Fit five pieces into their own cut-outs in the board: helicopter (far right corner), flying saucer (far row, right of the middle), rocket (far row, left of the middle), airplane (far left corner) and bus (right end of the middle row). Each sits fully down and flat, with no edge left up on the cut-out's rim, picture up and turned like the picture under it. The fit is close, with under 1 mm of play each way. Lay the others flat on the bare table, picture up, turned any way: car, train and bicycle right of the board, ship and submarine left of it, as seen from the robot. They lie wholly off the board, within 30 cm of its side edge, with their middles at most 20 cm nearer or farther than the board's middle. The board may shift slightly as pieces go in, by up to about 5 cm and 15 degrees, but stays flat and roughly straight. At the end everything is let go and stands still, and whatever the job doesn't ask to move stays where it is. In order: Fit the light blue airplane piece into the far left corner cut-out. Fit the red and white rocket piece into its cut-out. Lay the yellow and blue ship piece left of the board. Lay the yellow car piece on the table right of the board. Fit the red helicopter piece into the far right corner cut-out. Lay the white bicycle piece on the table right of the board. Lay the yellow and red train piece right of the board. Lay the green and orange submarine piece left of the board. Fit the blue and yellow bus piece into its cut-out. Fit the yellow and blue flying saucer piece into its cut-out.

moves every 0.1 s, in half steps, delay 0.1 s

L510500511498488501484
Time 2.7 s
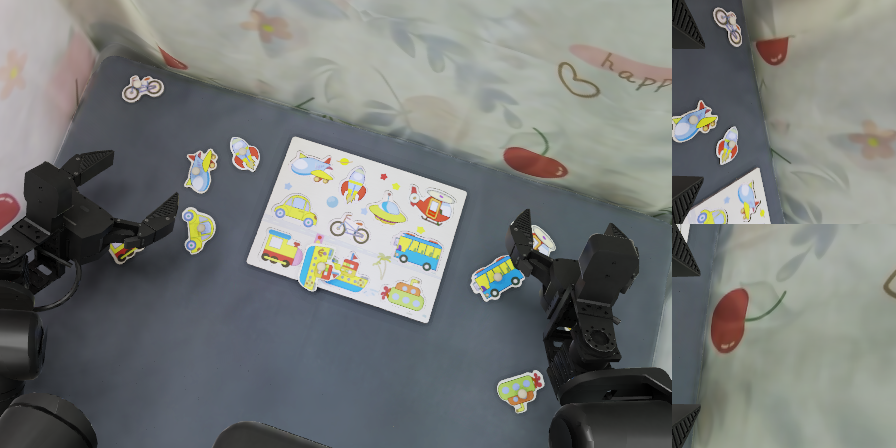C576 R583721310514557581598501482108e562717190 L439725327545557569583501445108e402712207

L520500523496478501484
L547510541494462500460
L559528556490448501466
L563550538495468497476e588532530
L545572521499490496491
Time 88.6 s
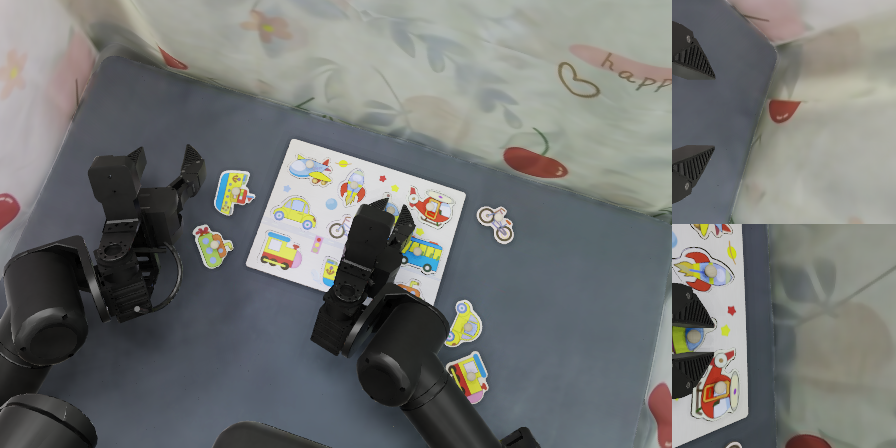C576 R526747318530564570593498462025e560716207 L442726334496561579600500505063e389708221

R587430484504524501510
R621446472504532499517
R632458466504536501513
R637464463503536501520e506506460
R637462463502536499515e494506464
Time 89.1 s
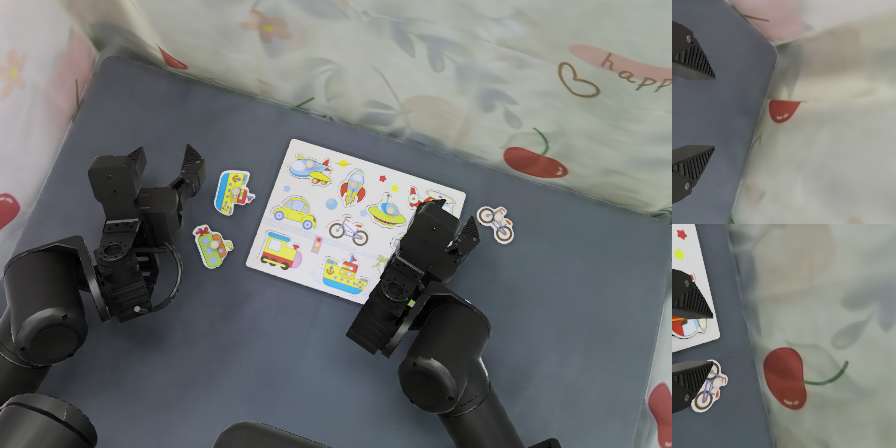C576 R554734311548563562580499440046e563715203 L442726334496561579600500505063e389708221

R637464461503538501518
R635464461504538501512
R617468465504532501508
R597474470503528501500
R569480479503520501500e474506504
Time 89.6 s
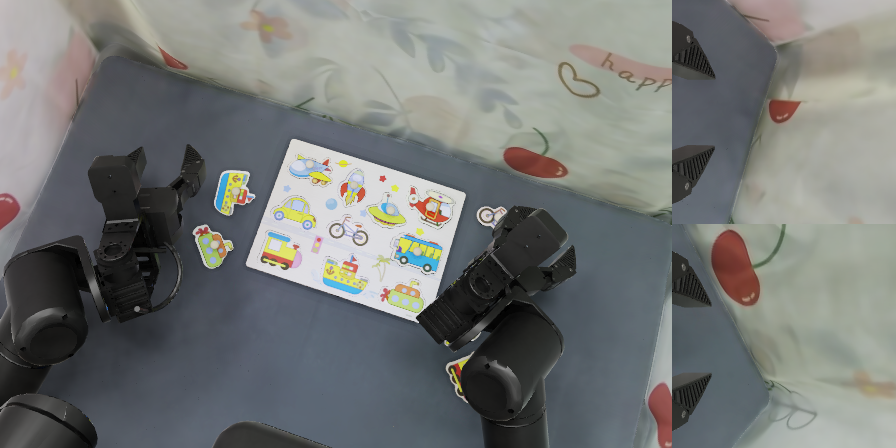C576 R585727302563562546560499420063e560717198 L442726334496561579600500505063e389708221

R546486485503514501500
R521492493502506499500
R508494497
R502496499
R502496499
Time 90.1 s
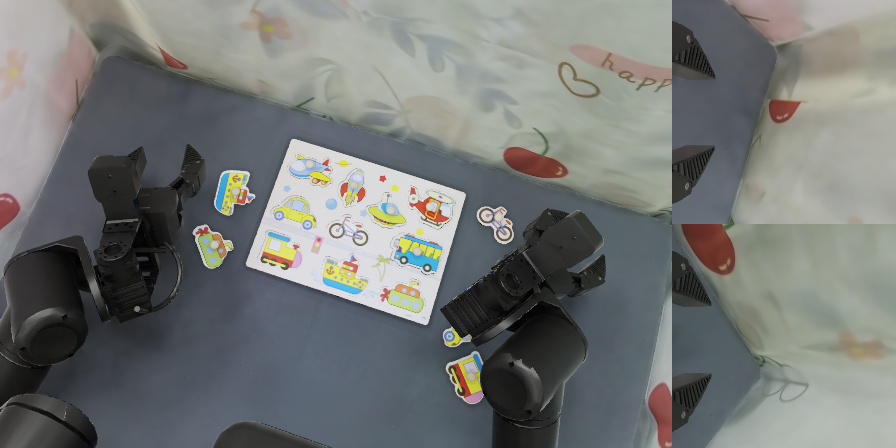C576 R590726300566562543555500416063e558717199 L442726334496561579600500505063e389708221

R500496500
hold
hold
hold
hold
hold
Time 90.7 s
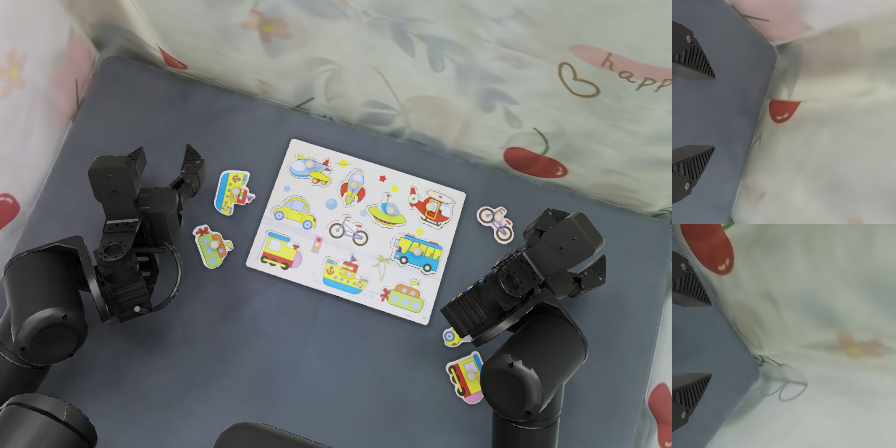C576 R590725300566561543555500416063e558717198 L442726334496561579600500505063e389708221

hold
hold
hold
hold
hold
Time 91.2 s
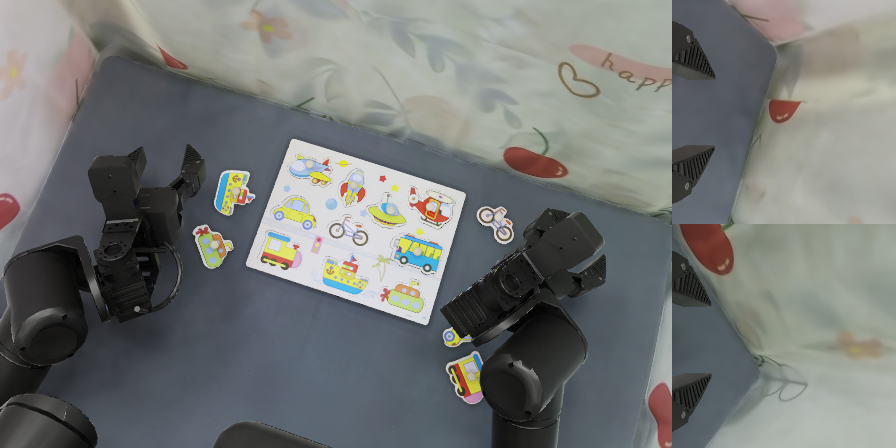C576 R590725300566561543555500416063e558717198 L442726334496561579600500505063e389708221

hold
hold
hold
hold
hold
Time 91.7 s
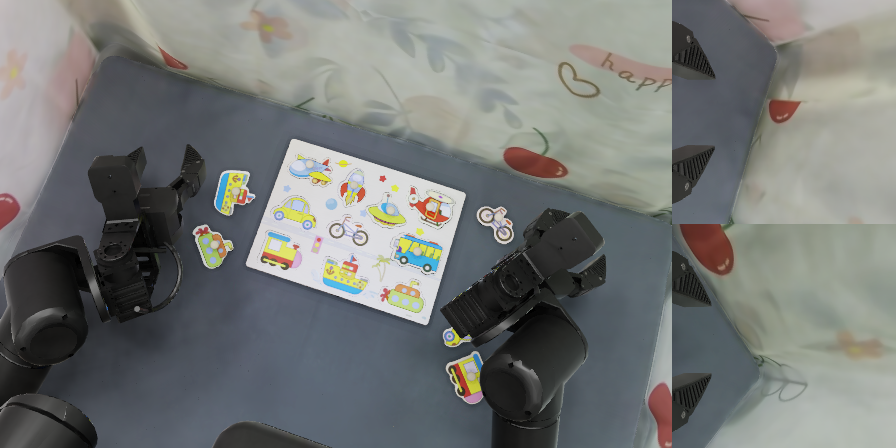C576 R590725300566561543555500416063e558717198 L442726334496561579600500505063e389708221

done
